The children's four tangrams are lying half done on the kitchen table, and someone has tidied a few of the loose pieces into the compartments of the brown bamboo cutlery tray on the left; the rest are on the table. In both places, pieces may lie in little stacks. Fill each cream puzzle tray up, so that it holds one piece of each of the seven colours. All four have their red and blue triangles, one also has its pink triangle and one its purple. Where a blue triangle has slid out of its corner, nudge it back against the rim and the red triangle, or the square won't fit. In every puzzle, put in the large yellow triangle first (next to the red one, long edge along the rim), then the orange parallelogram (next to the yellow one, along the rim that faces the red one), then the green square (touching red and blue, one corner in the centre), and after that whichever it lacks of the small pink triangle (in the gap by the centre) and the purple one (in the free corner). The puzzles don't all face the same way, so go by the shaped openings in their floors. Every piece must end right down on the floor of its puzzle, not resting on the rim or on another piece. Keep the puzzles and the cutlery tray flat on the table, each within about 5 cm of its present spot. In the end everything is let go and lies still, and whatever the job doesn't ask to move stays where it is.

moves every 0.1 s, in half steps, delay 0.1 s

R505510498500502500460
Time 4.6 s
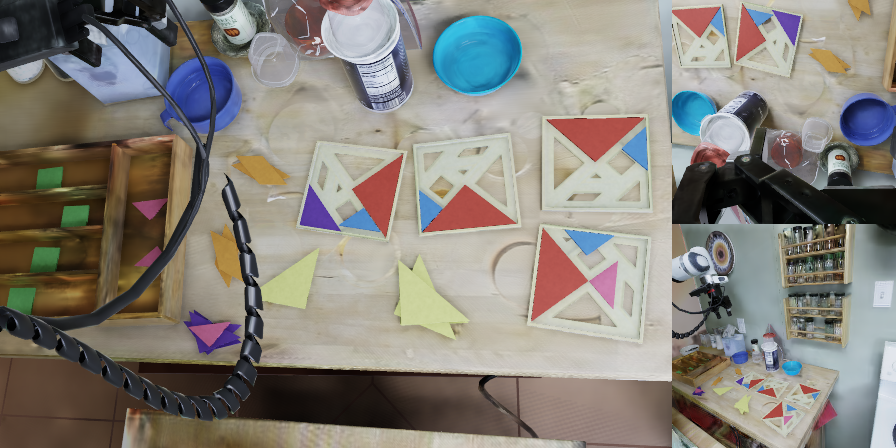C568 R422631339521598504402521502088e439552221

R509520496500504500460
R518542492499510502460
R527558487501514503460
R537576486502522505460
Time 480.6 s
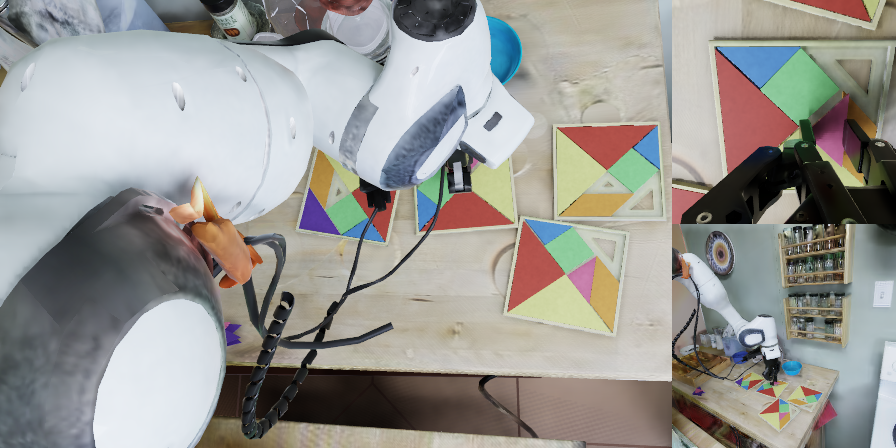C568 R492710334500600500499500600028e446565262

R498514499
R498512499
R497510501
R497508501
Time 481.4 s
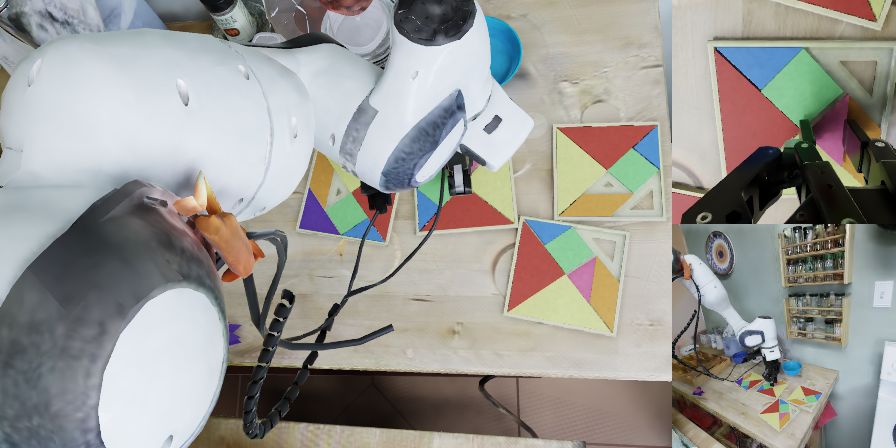C568 R492712334501600500498500600028e446566263

hold
hold
hold
hold
R499498502
R501498503
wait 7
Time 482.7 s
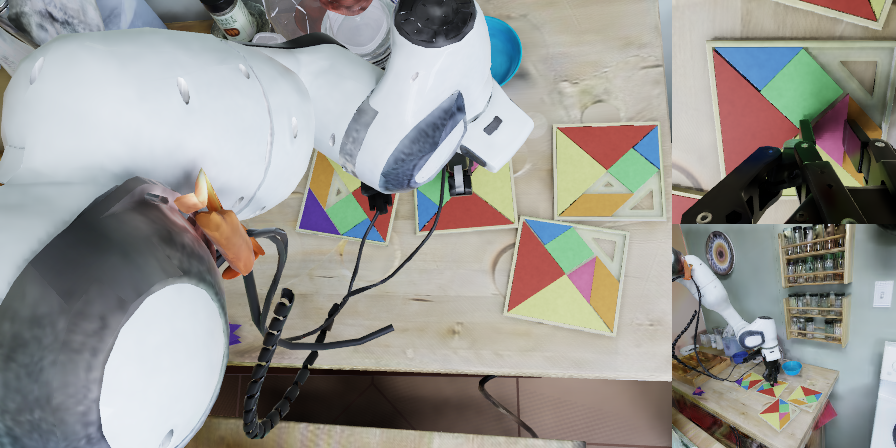C568 R492712334501600500499500600028e446566264

hold
hold
hold
hold
R498502499
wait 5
R498502499499500502514
R499502497499500502506
R499502497499500502506
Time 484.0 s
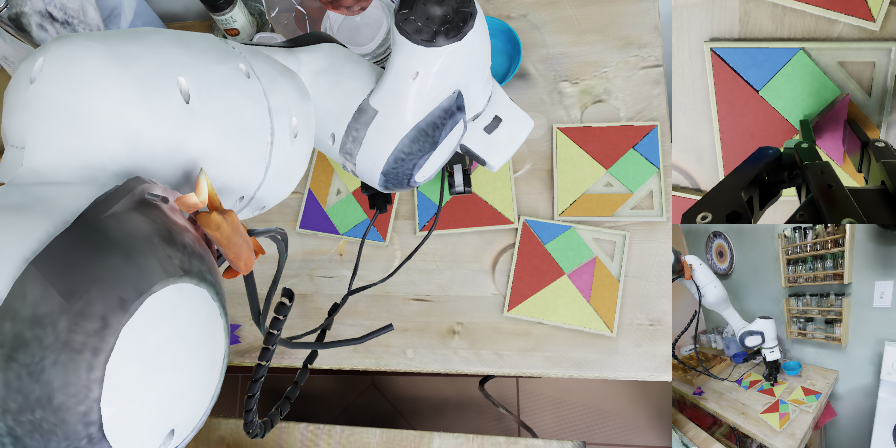C568 R492712334500600500499500600032e446566264

hold
hold
hold
R498500499
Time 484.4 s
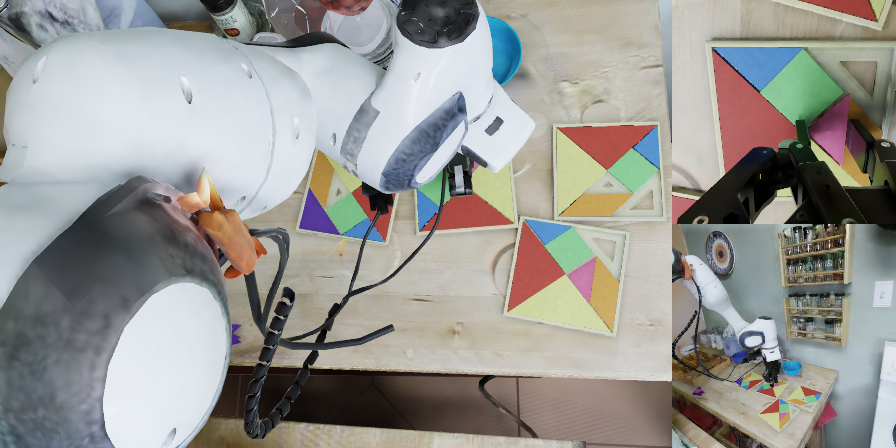C568 R492713334500600500499500600034e446566264

R499500497
R500498496
R501498494
R500498491
R499498488
R499498490
R499498490
R499498490
R499498490
R499498490
R499498490
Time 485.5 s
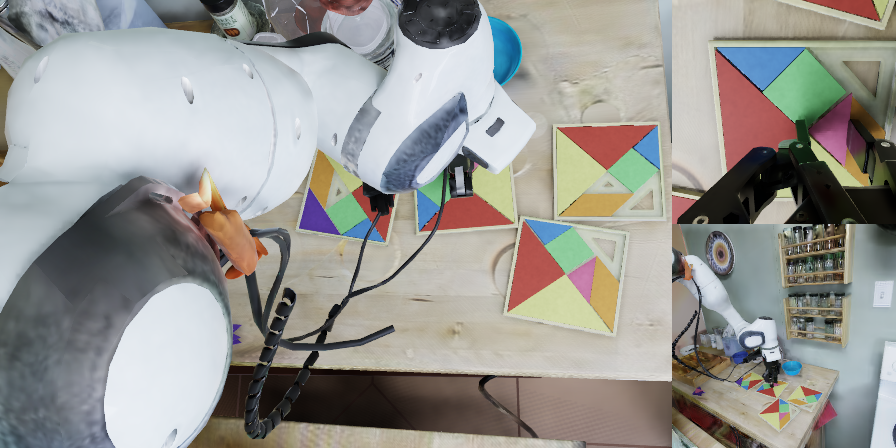C568 R492713333500600499499501600034e446566264

R499496493
R498496495
R500496496
R500496496
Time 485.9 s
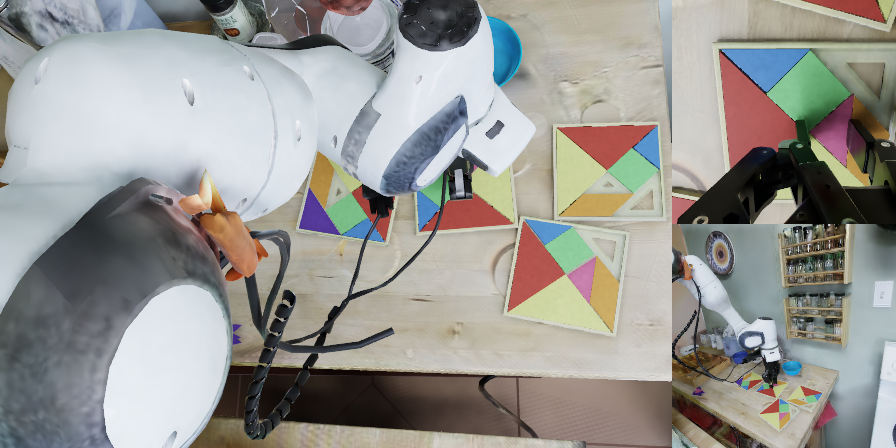C568 R492713332499600499499501600034e446566264

R503496499
R504496502
R504496502
R504498502
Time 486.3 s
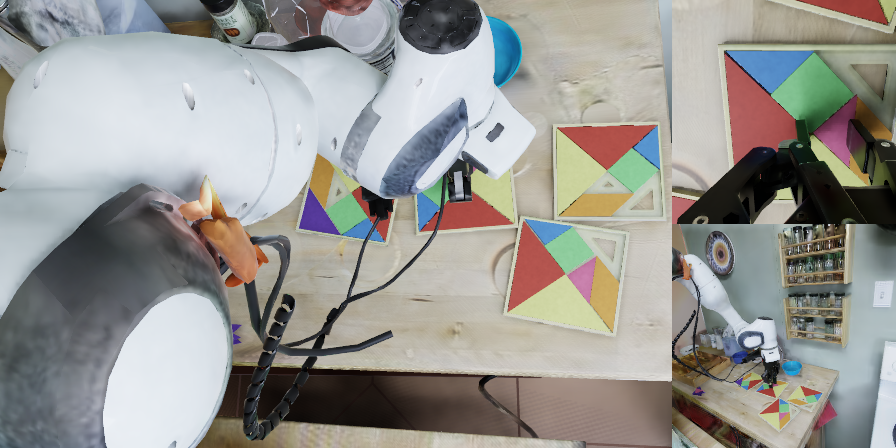C568 R492712332499600499499501600034e446565263

hold
hold
hold
hold
hold
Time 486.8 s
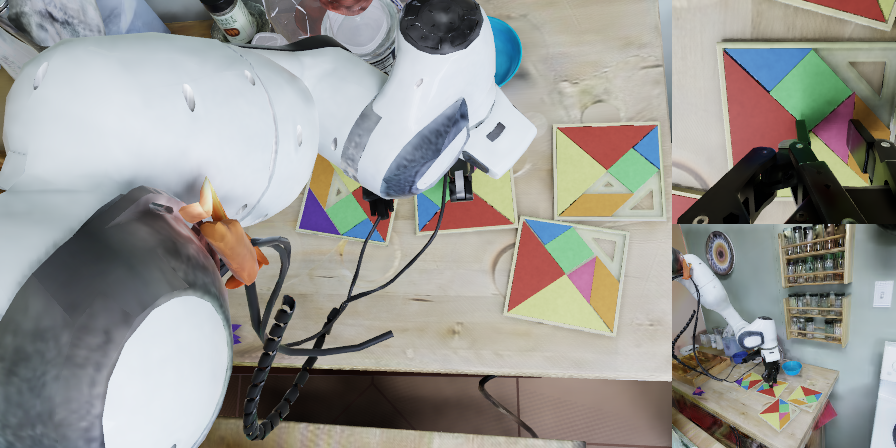C568 R492712332499600500499500600034e446565263

R499502502
R499504502
R499504502
R500506500
R500506500
R500506500
R499506502
R501506503
R501506503
R501506503
R501506503
R499504502
R498504504
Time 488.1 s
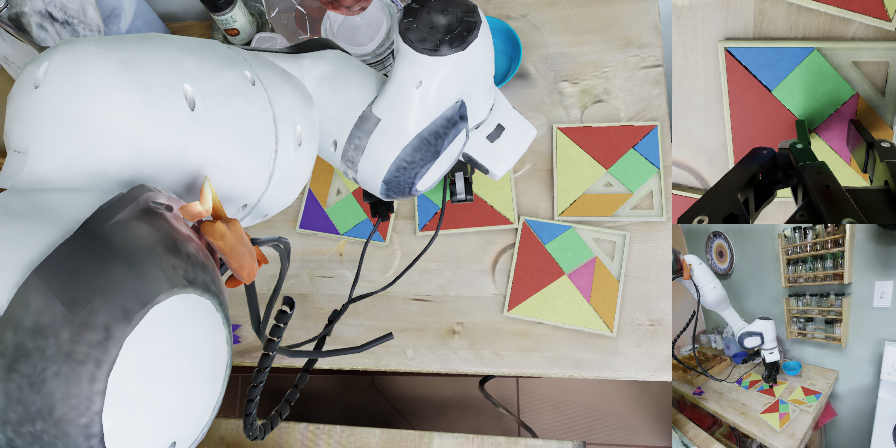C568 R492713332500600499498501600034e446565263

R498502504
R497500505
R498500504
R498500504
R498500504
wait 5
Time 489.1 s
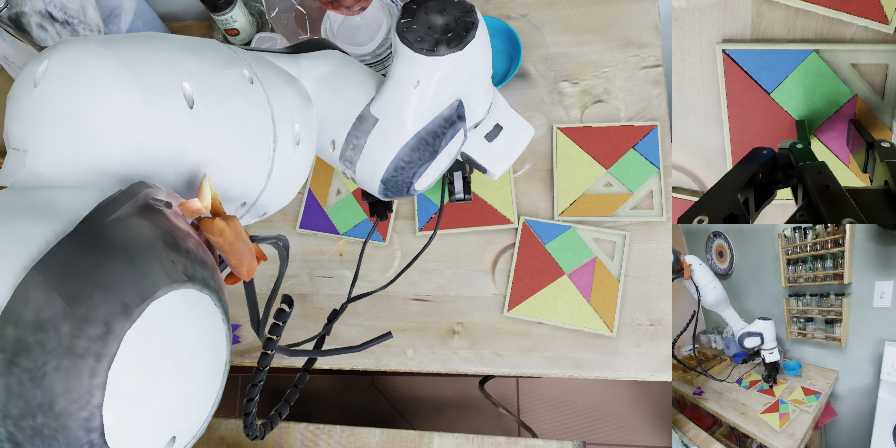C568 R492713332500600500498500600034e446566263

hold
R503492499
R503484499
R492474498500500500514
R483466493500500500514
R456462485500502500511
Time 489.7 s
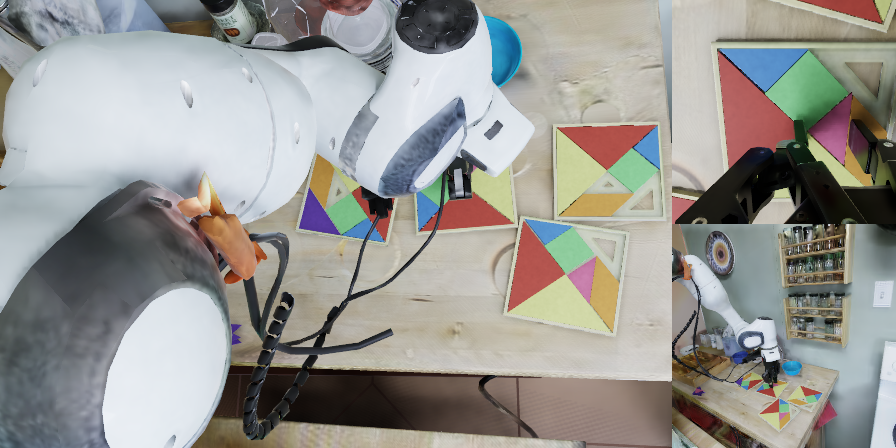C568 R492712333500600500498500600041e446565263

R431460476
R410462465
R397466458499504502500
R405470458
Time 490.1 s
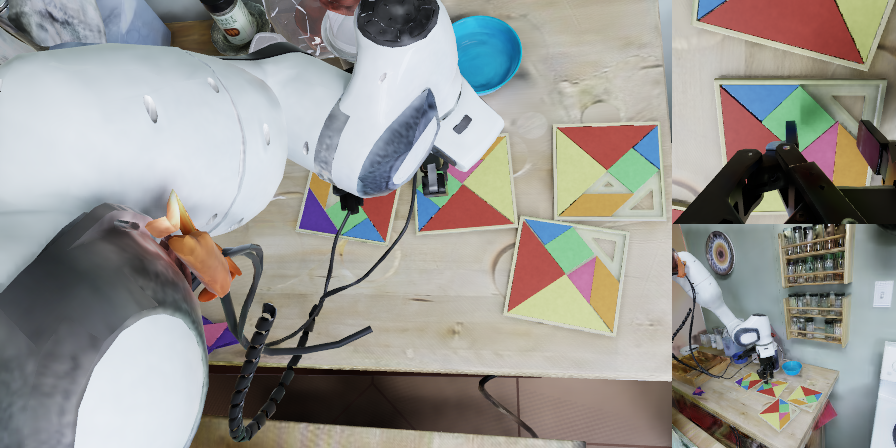C568 R483709334501600500498500600048e444563259

R406470456499506502500
R409472458501506503500
R406472459502508501500
R429476464502506501500
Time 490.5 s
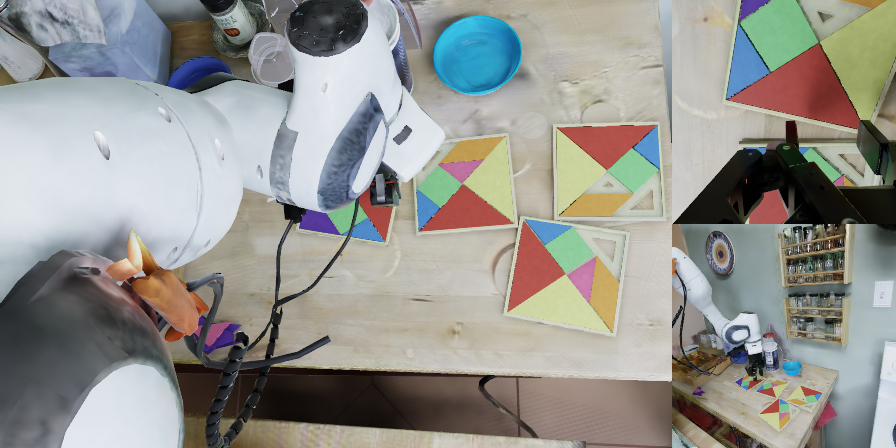C568 R469707330500600499500501600048e443559252

R426476465502506501500
R422476463502506501500
R413474462502506501500
R425478466504506502500
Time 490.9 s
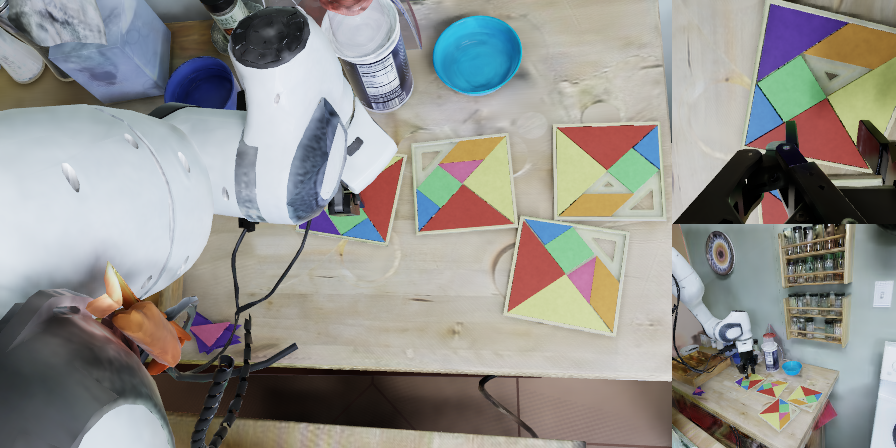C568 R458705328501600499502501600048e443557247

R420478466503506504500
R419478465504506502500
R410478465502506501500
R424482468
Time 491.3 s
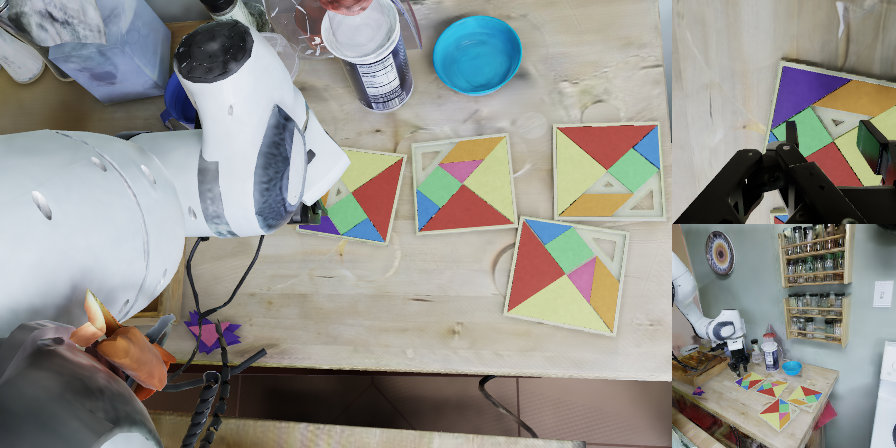C568 R446703325501600499504501600048e444556242

R422482467
R421484464502506501500
R413484462500506500500
R429486467
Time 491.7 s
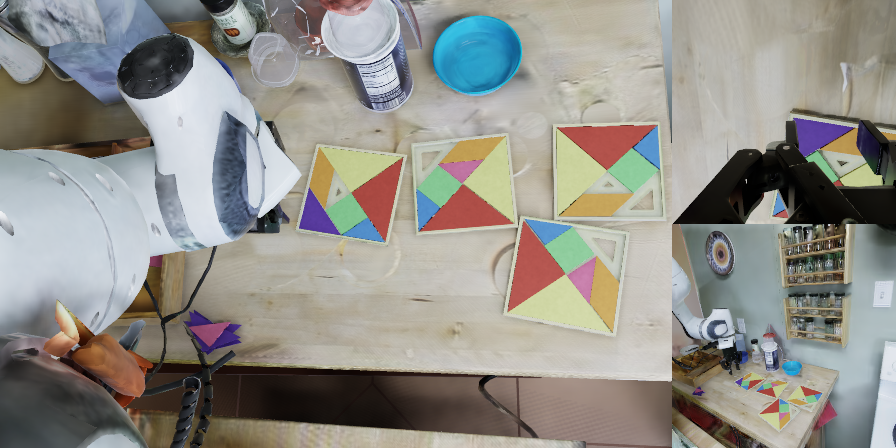C568 R434701323500600500505500600048e443555240

R428486466499506502500
R426486465500506500500
R416484462500506500500
R433486464
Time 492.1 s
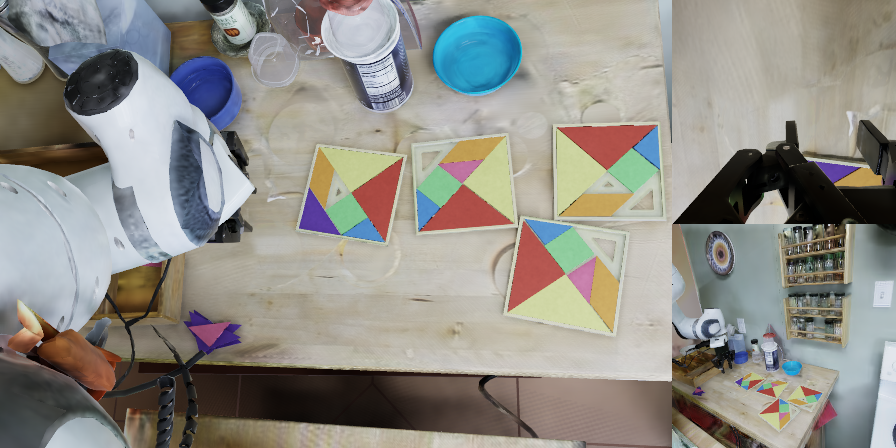C568 R421701321500600500507500600048e442555239

R431486463498506499500
R430486465498506499500
R428484466498506499500
R418484467
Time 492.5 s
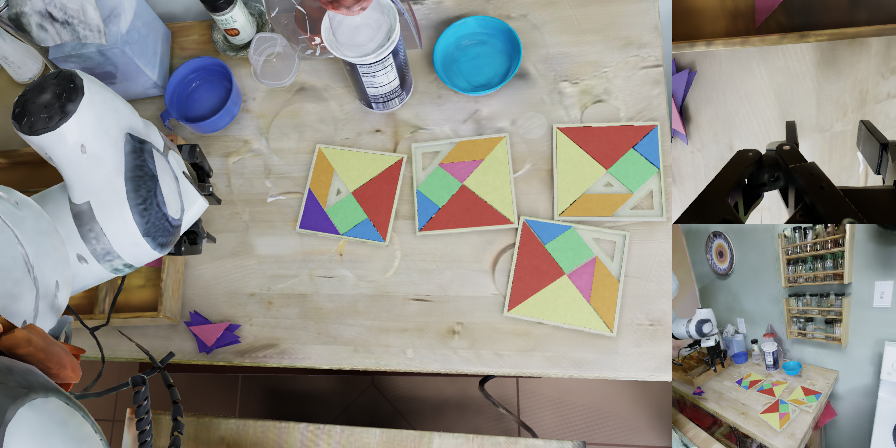C568 R410700318500600501509499600048e440555238

R419482470
R434484476498506499500
R443486479496506498500
R453490482496506498500
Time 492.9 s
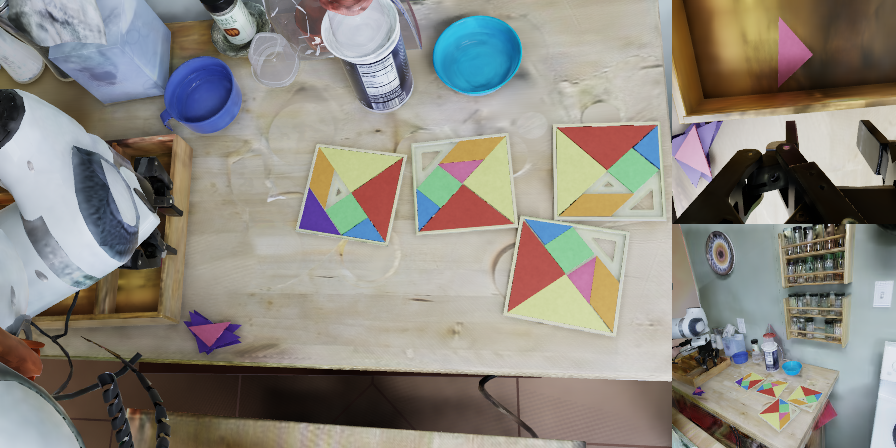C568 R397699315499600502509499600048e437555237

R458492482496506498500
R469496486496506498500
R474496486496506498500
R478498486495506497500
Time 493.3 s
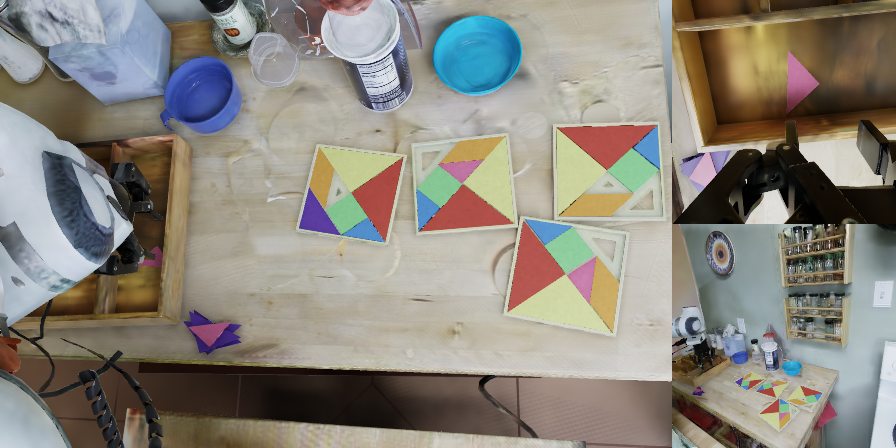C568 R391698314499600502510498599048e436555237

R478496486495504497500
R478496486495504497500
R482498488496504498500
R483498489496504498500
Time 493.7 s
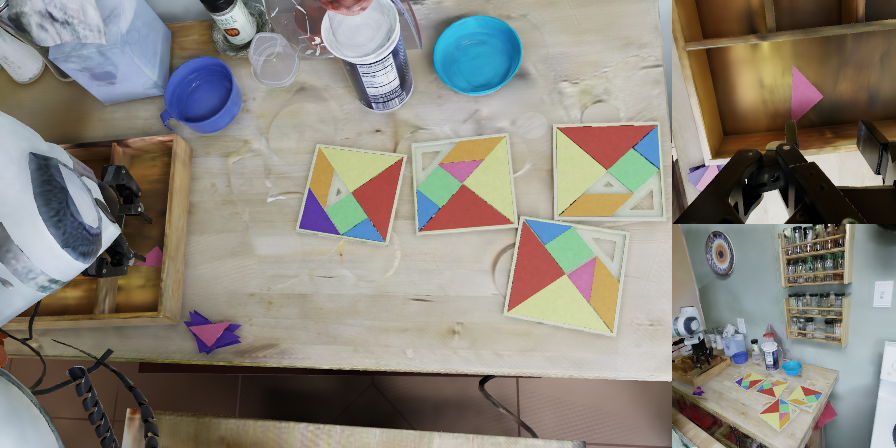C568 R388698313499600501510499599048e435555237

R483498489496504498500
R485498490497504496500
R490498490497504496500
R494498490497504496500
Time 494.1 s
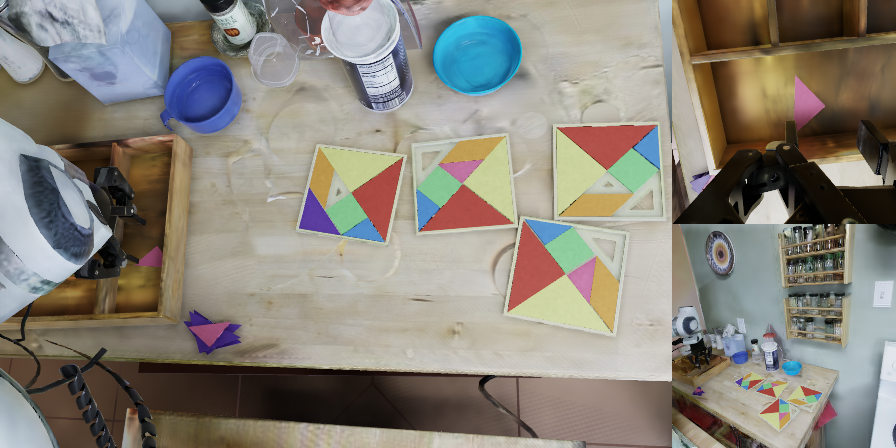C568 R385698313498600501510499599048e434555237

R499498490497504496500
R500498491496504498500
R501496494
R502496496
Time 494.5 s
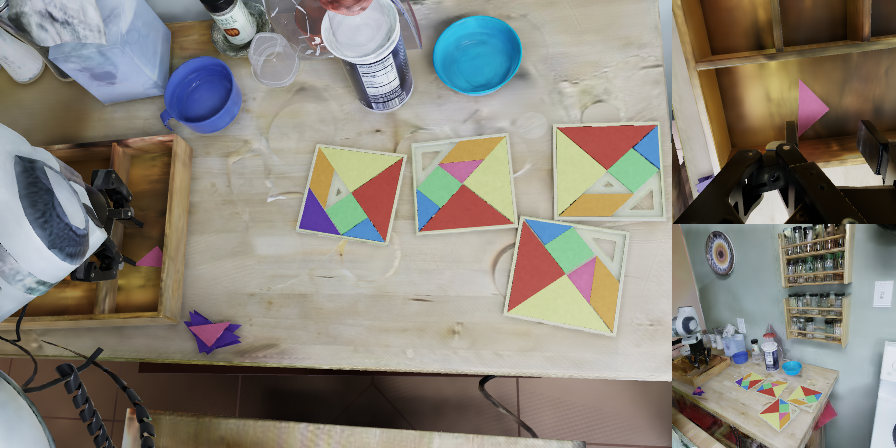C568 R385698312499600501512500599048e434555237

R501496498
hold
hold
hold
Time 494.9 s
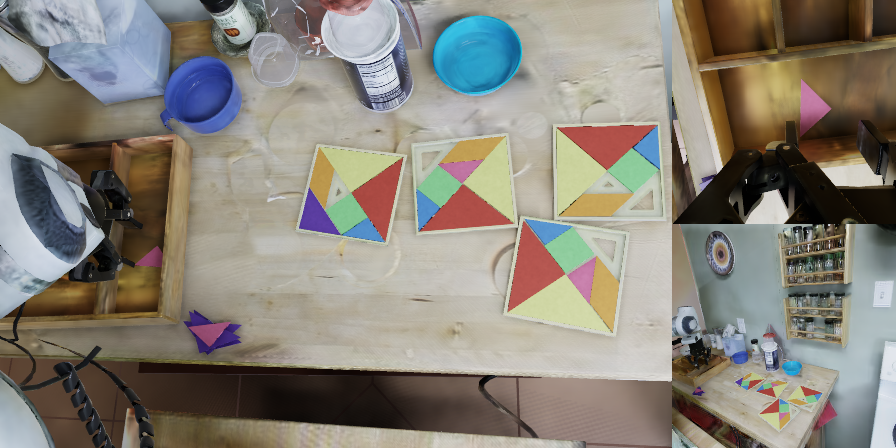C568 R385697311500600500512500599048e434555237

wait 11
R503512499
R504520500501498498500
R504538500
R504552502
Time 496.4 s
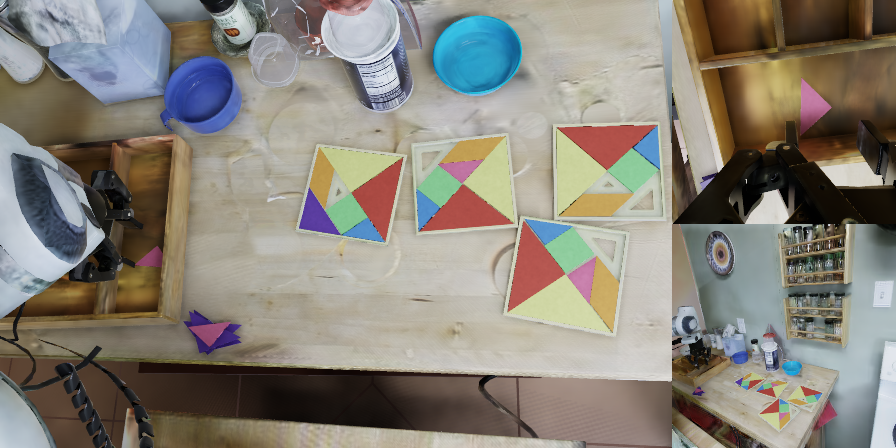C568 R385698311500600499513501599048e434555237

R502550505
R498554508
R495550509
R493548508
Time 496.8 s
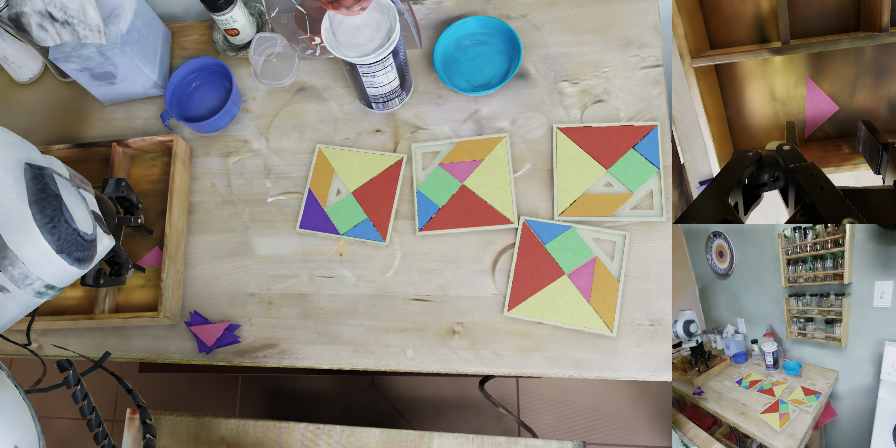C568 R386703310501600499513501599048e431556240

R493540508
R493536508
R492532507
R492532507
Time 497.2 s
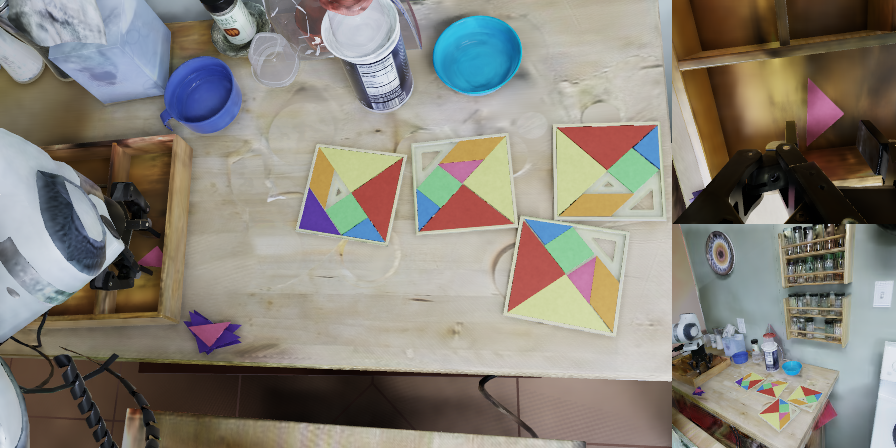C568 R387707311502600499513501599048e428558242

R490530506
R490530506
R490528506
R490524506
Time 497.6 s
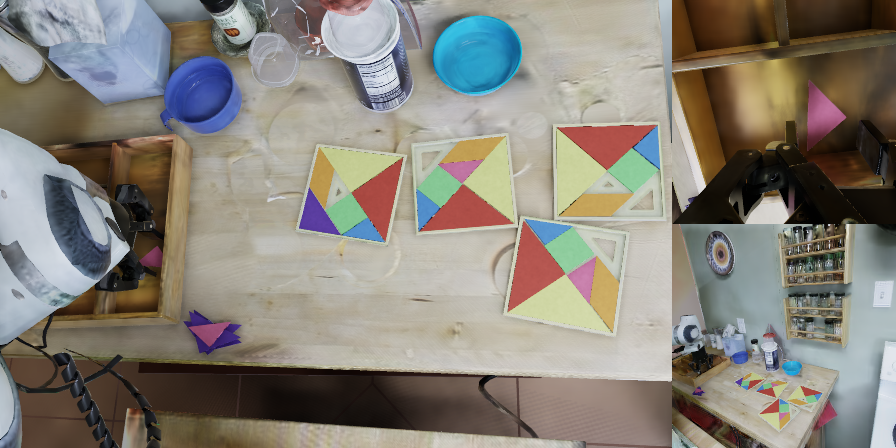C568 R387709311502600499513501599048e426558243

R489520508
R489518508
R489516508
R489516508
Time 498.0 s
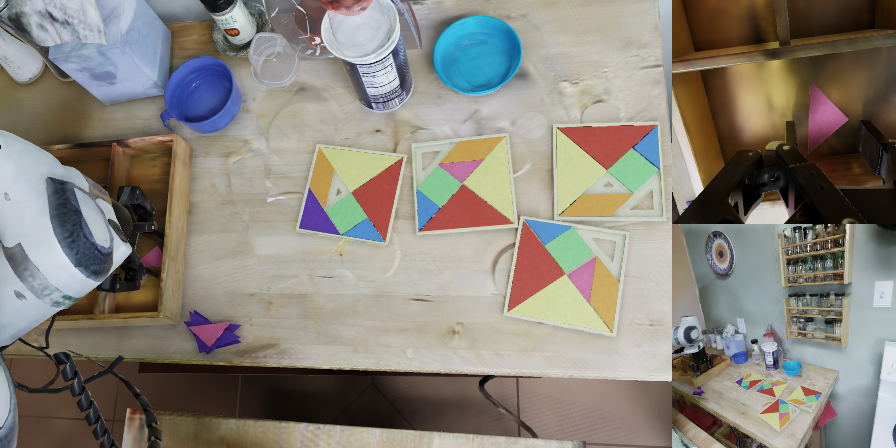C568 R387710311502600499513501599048e425559244

R489514508
R492514507
R497510505
R499506506
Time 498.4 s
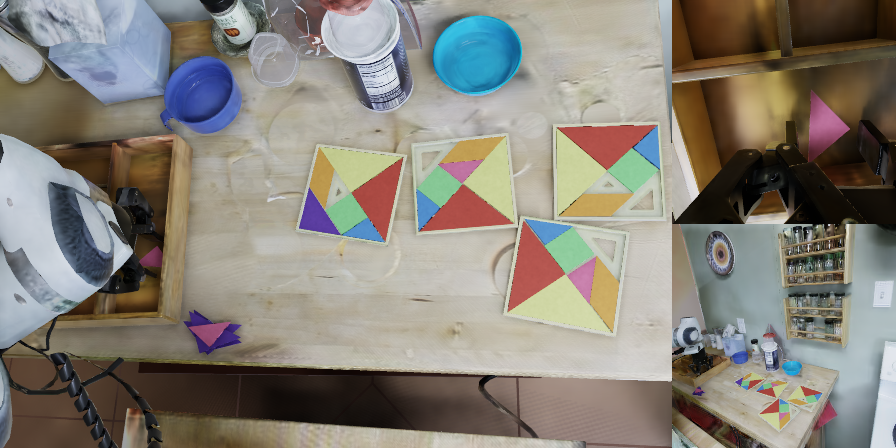C568 R385712311500600500512500599048e424559245

R501500507
R500498504
R499496502
hold
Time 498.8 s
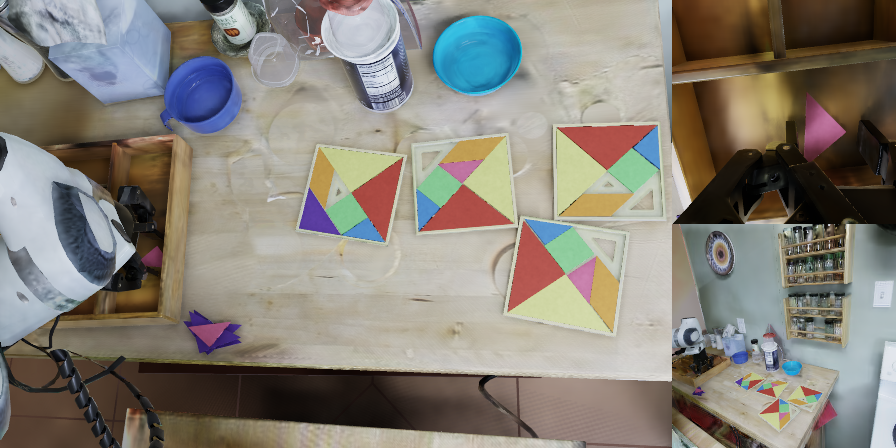C568 R385712312500600500512500599048e424560245

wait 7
R502498496497500501495
R502498496497500501495
R502498496498500499475
R501498498498498499479
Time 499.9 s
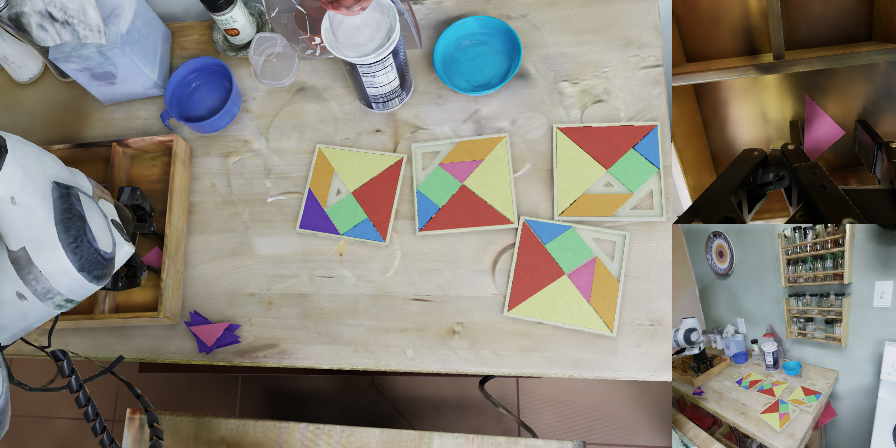C568 R385712312500600500512500599041e424560245

R501498498500500500482
R501500498500500500491
R501500498500500500494
R501500498500498500494
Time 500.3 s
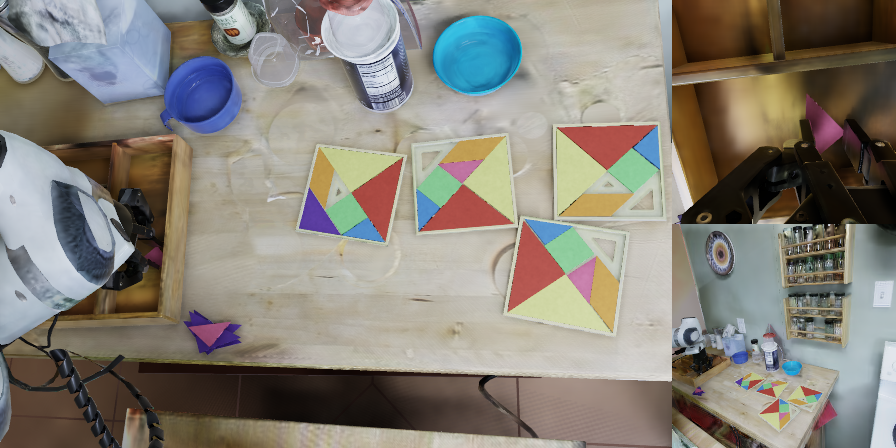C568 R385712312500600500512500599028e424560245

R498492495500498500494
R493486492
R493472492
R494462494
R497448496
R501442498
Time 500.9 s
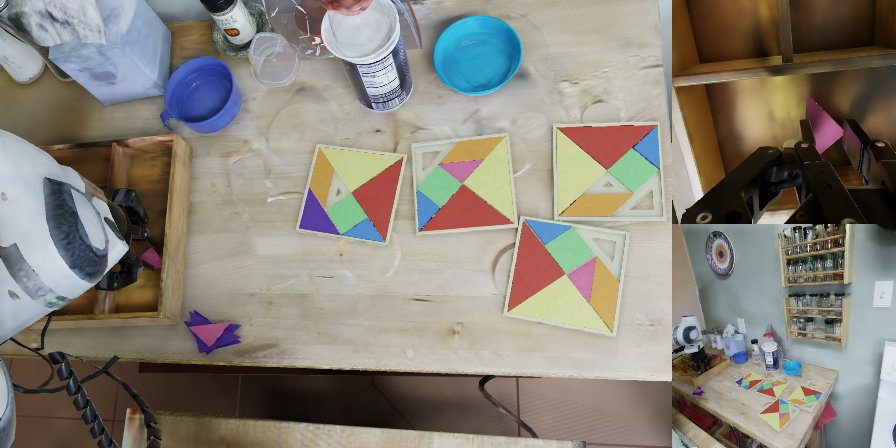C568 R384709311499600499510501599028e426559243

R503434499
R506432501
R520436501503506499490
R530442503503506499490
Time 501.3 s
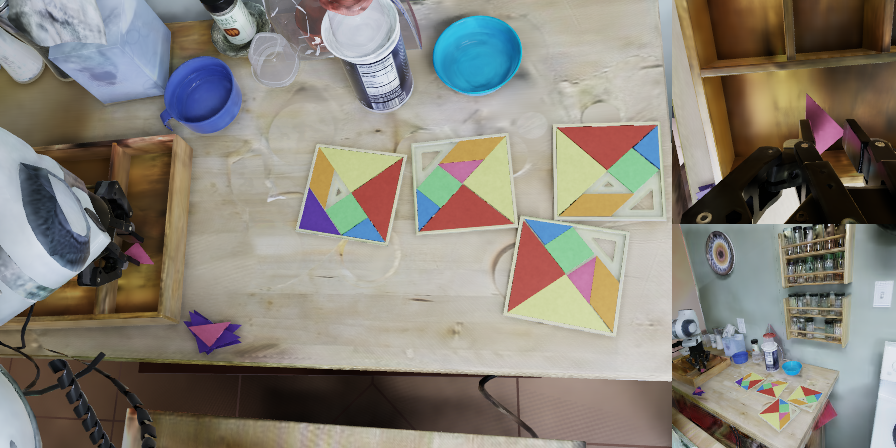C568 R383700310499600499509501600028e432556239

R558460506504506497490
R583476506504506497490
R575490504504506497490
R583498502
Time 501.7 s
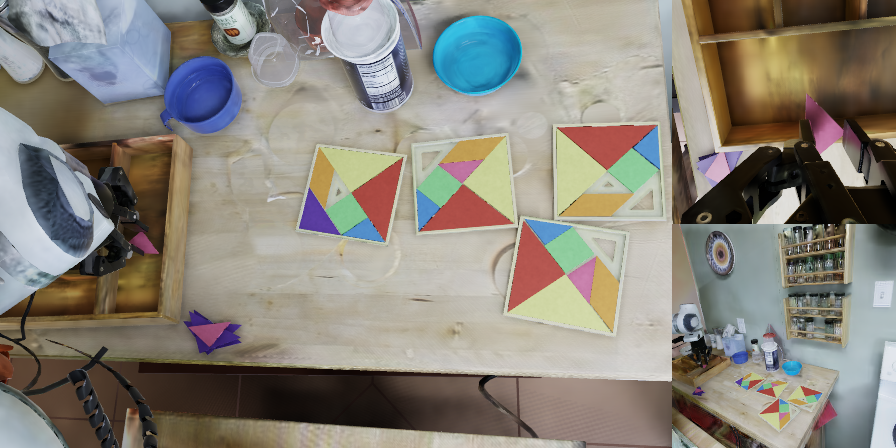C568 R390694312500600499510501599028e438554235

R585502503
R595504506
R601504507
R602502509
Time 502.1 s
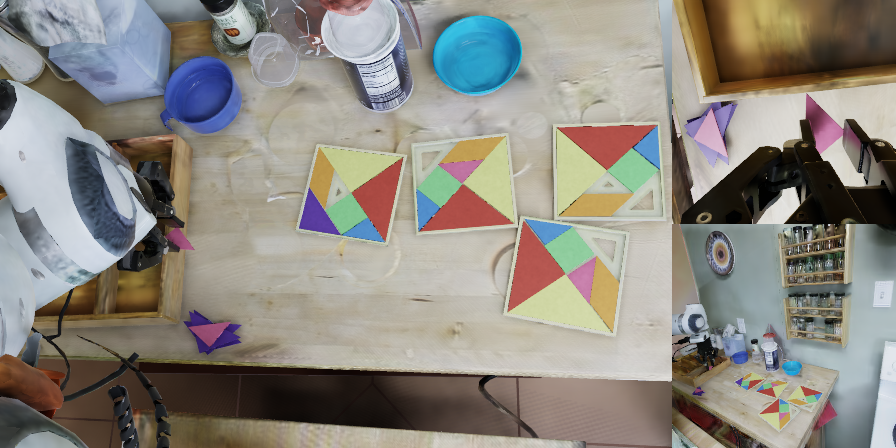C568 R403695313501600498512502599028e443553233

R600502508504496502490
R573502508505496503490
R573502508505496503490
R577504510506498501490
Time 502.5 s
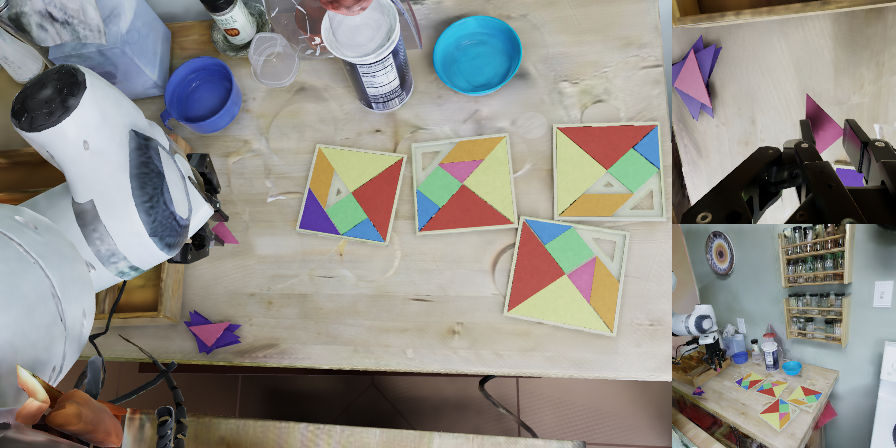C568 R417695313500600497512503599028e447553231

R589506512506498501490
R571504511506498501490
R573504512506498501490
R577504514506498501490
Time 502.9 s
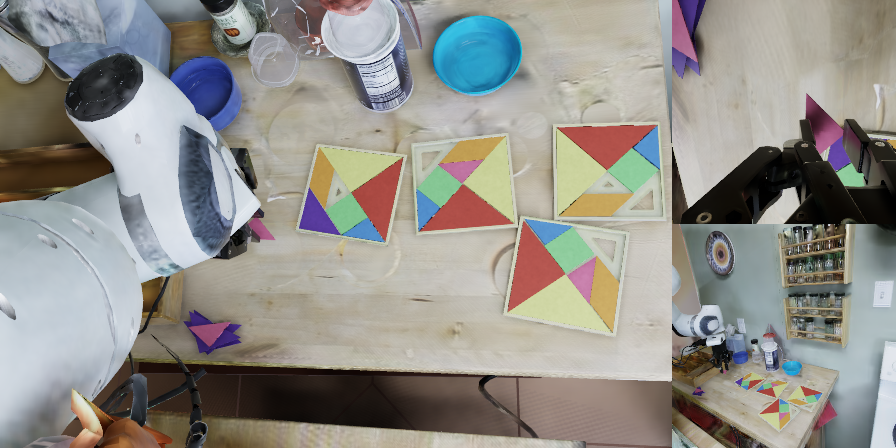C568 R429696314500600497511503599028e450553230

R590506514506498501490
R573504512509498500490
R577506514509498500490
R579506513507498499490
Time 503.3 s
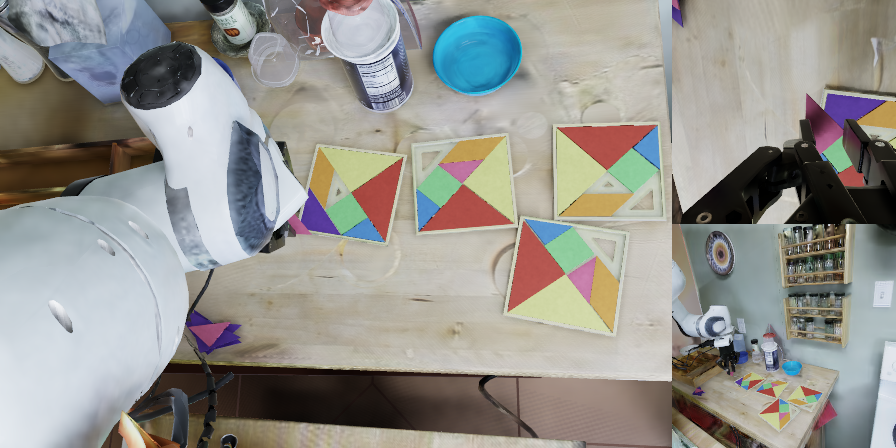C568 R440696315500600497511503599028e452553230

R590506514507498499490
R574506515507498499490
R579508518507498499490
R584510520506498497490
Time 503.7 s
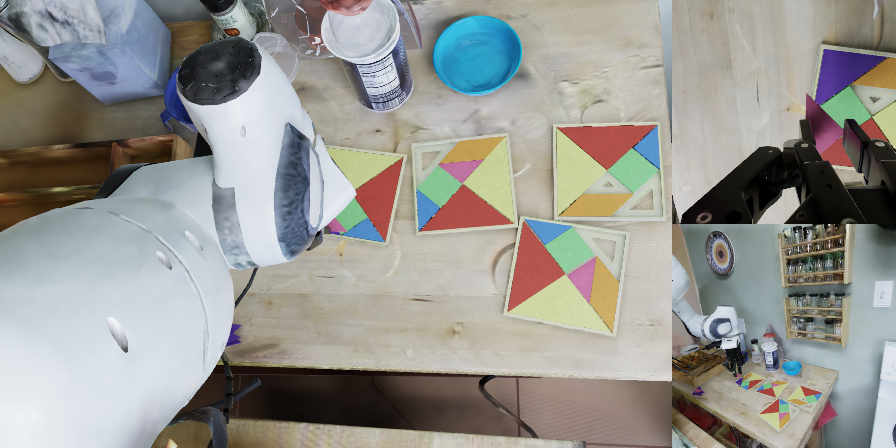C568 R451697315499600497511503599028e454553229

R596512524506498497490
R580510525506498497490
R583512527
R590514528
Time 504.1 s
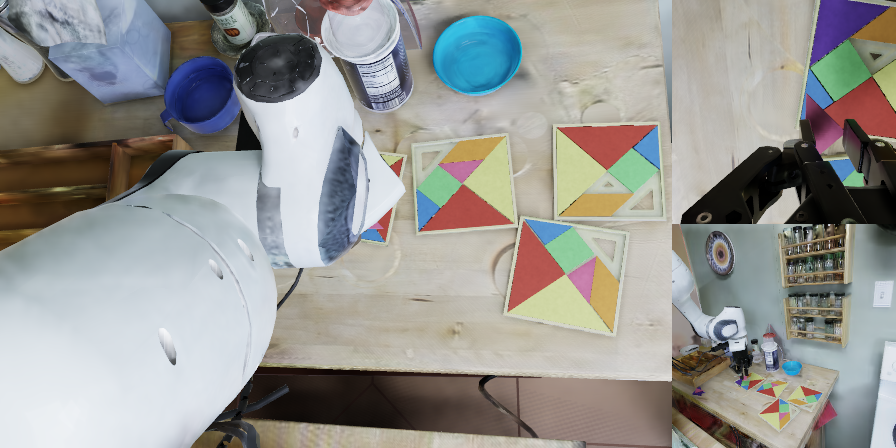C568 R462698316498600498509502600028e455554230

R602516530
R587514529503500495490
R591514529504500493490
R596516529504500493490
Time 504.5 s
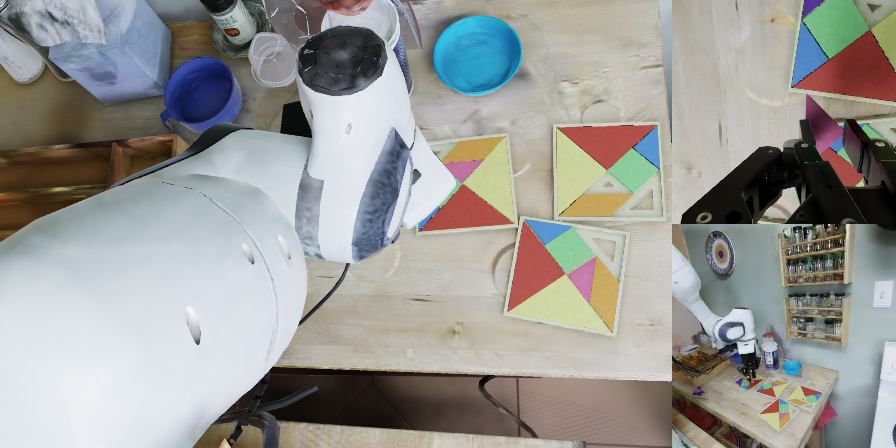C568 R473699317497600499509502600028e454554234

R607516528504500493490
R593514525502500492490
R598514525503500490490
R602514525502500492490
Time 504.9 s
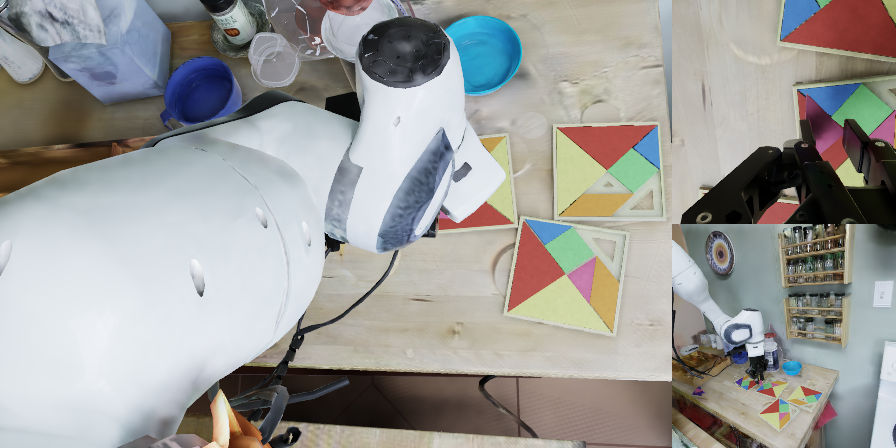C568 R484701318496600499509501600028e452555240

R613514527502500492490
R597512523500500491490
R598514521500498491490
R595514522499498493490
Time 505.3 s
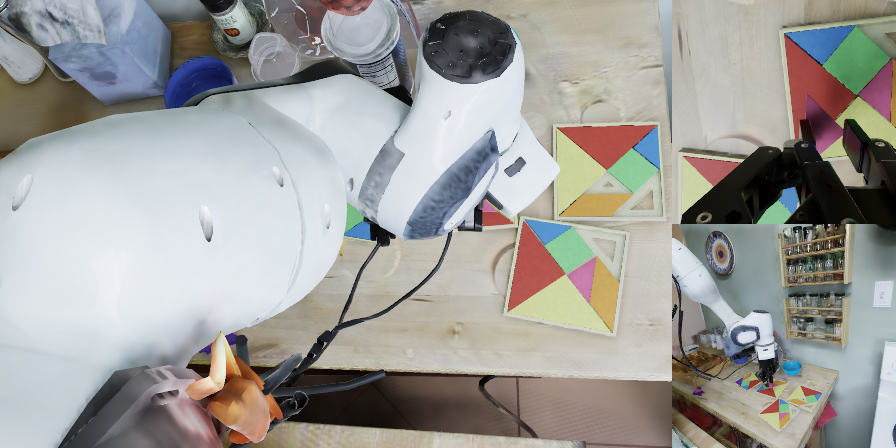C568 R496702320497600501509500600028e451558247

R604516522498498495490
R584512520497498494490
R589514521497498494490
R592516523498498495490
